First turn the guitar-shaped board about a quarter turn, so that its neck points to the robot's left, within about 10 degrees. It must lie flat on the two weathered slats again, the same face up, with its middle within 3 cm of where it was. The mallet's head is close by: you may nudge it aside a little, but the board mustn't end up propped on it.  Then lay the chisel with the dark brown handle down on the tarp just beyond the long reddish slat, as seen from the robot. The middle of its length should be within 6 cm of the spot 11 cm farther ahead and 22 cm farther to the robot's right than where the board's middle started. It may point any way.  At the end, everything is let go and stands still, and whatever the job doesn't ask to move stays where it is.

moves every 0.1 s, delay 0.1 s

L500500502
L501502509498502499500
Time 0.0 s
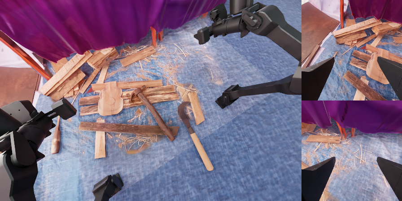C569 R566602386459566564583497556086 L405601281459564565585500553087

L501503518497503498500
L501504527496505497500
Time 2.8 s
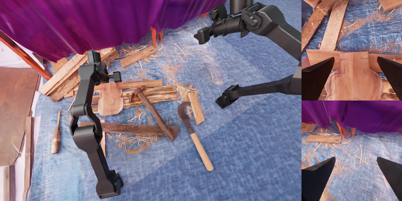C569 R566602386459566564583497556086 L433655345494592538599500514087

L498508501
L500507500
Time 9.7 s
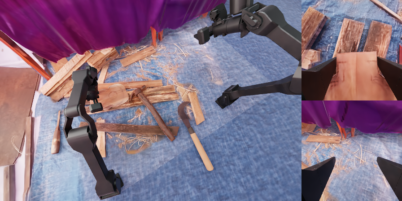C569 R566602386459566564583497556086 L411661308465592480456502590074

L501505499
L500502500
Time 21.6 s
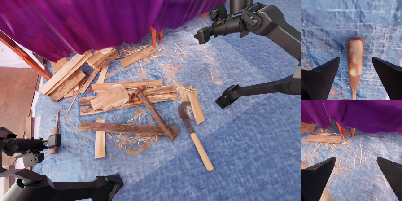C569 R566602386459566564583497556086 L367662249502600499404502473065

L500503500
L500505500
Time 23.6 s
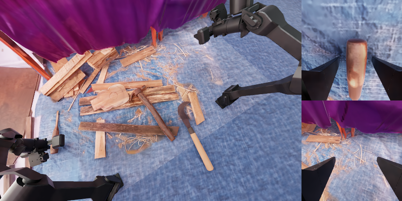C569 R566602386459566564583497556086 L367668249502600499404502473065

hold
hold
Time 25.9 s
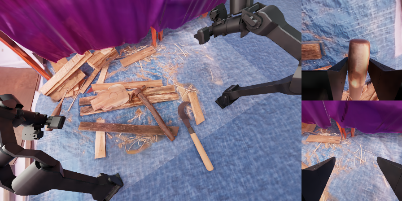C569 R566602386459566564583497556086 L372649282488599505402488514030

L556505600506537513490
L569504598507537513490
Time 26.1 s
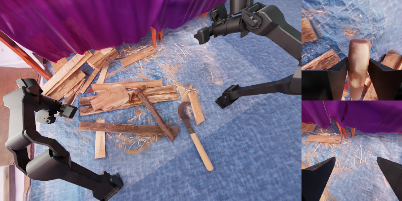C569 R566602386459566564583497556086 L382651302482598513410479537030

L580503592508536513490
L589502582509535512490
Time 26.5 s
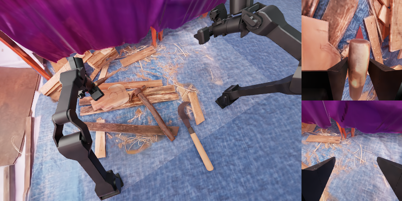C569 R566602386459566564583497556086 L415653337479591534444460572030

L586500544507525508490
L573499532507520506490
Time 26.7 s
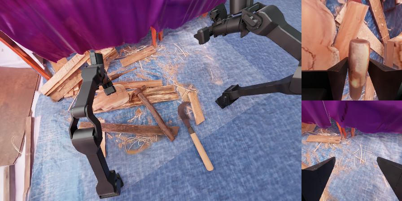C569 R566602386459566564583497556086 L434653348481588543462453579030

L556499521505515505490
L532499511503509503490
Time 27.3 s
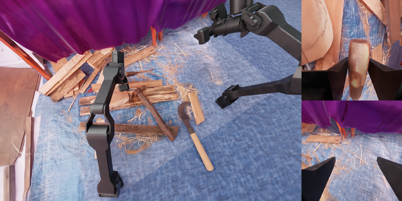C569 R566602386459566564583497556086 L453654355485584552480446582030

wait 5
L500504503
L498508507
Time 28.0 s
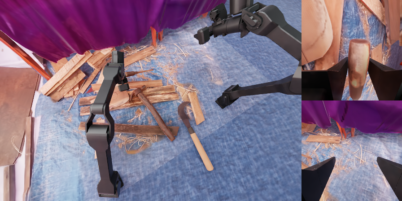C569 R566602386459566564583497556086 L453654355485584552480446582030

L497512509
L498509508
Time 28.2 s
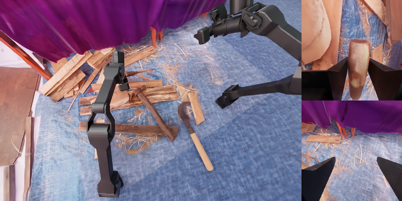C569 R566602386459566564583497556086 L453656357485584552479446582030

L498509508
L498510508
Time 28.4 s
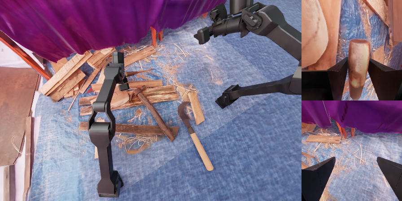C569 R566602386459566564583497556086 L452658358485584552479446582030

L498511509
L498507506
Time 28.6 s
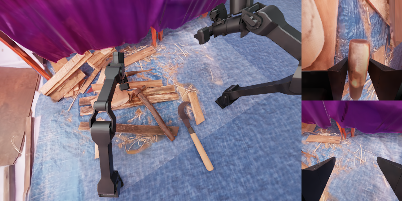C569 R566602386459566564583497556086 L452660360485584552479446582030

L498507505
L498510506
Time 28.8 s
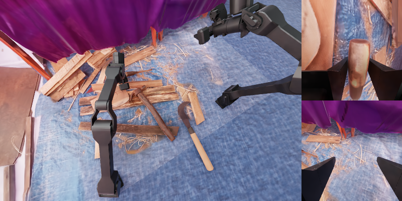C569 R566602386459566564583497556086 L451661361485584552479446582030

L499510504
L500508501
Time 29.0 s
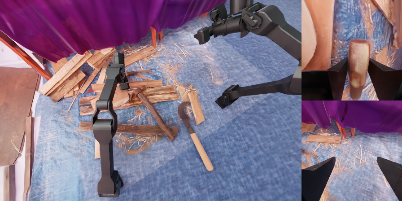C569 R566602386459566564583497556086 L451663362485584551479446582030

L500505500
hold
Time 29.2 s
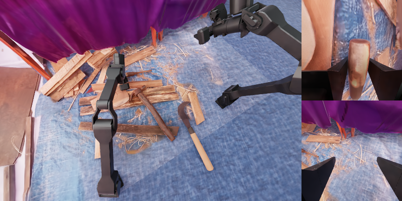C569 R566602386459566564583497556086 L451665362485584551479446582030

L500499500500500500514
L501498500500501500512
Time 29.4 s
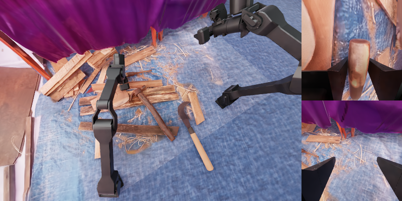C569 R566602386459566564583497556086 L451665362485584551479446582030

L500494500500500500521
L501493498500500500507
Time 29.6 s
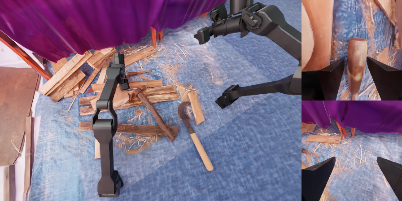C569 R566602386459566564583497556086 L451664363485584552479446581044

L502488495500500500513
L502484492499500500507
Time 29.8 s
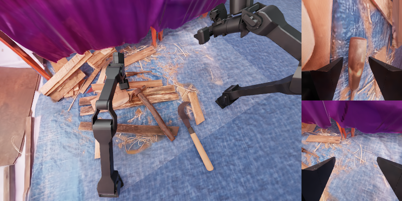C569 R566602386459566564583497556086 L451662362485584552479446581053

L503471485500500500506
L505462479
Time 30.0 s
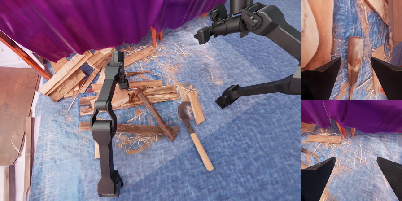C569 R566602386459566564583497556086 L452657360485584552479446582060

L507458473
L508456470
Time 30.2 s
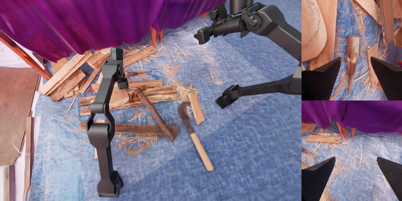C569 R566602386459566564583497556086 L453648356486584553480445581059

L505475481
L501493494
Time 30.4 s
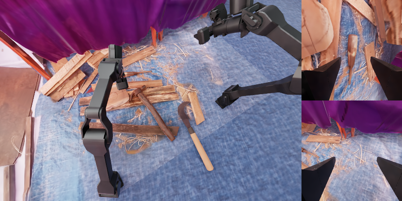C569 R566602386459566564583497556086 L454640351486584553480445581059

L500504500
L500503500
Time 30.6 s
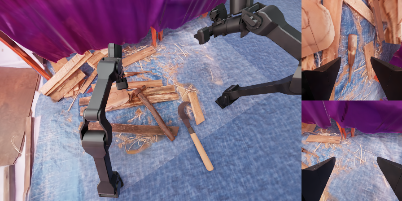C569 R566602386459566564583497556086 L454639350485584553480445581059

hold
hold
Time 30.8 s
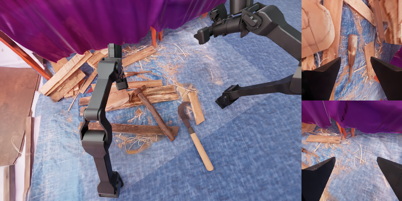C569 R566602386459566564583497556086 L454639350485584553480446581059

hold
hold
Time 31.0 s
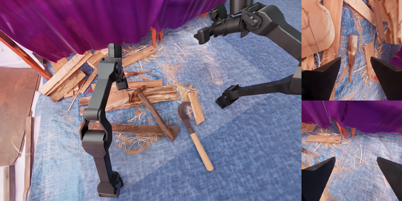C569 R566602386459566564583497556086 L454639350485584552480446581059

hold
hold
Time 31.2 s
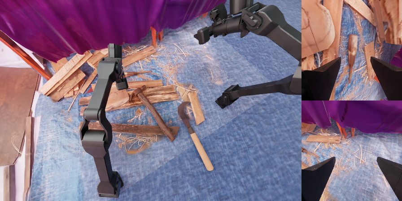C569 R566602386459566564583497556086 L454640350485584552480446581059

hold
hold
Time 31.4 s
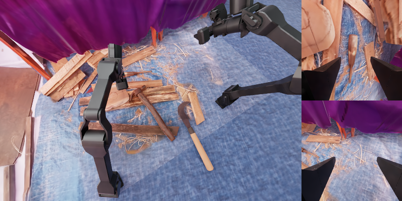C569 R566602386459566564583497556086 L454640350485584552480446581059

hold
hold
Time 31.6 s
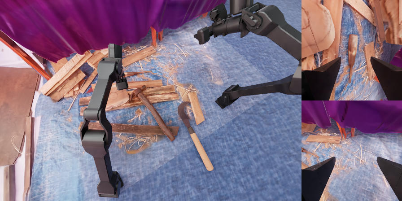C569 R566602386459566564583497556086 L454640350485584552480446581059

hold
hold
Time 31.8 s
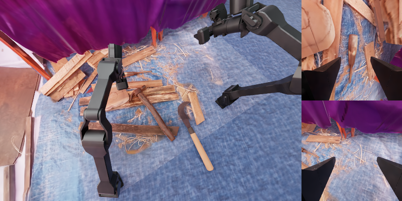C569 R566602386459566564583497556086 L454640350485584552480446581059

done
